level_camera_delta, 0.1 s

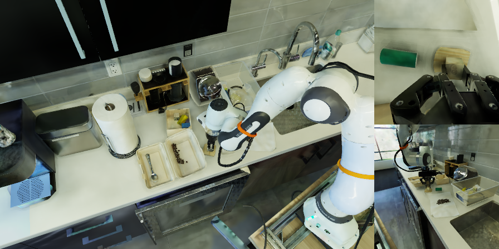R 112 1147 637, -4 100 0, -10 0 -100, 30. Camera 1188, 0 83 56, 100 0 0

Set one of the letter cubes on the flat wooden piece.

R498501502509500500470
